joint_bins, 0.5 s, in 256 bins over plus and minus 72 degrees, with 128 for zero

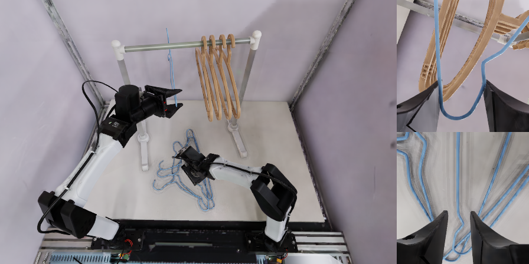R joints 51 107 71 -30 3 8, 253 2 53, 31 28 -91, 68 -74 0, 28. L joints -21 86 89 -18 17 -99, 402 67 420, 76 -61 -23, 33 5 94, 49. Camera -116 -4 958, 57 0 -82, 1 -100 1

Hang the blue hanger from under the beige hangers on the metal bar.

128 128 128 128 128 128 83 128 128 127 129 127 128 22
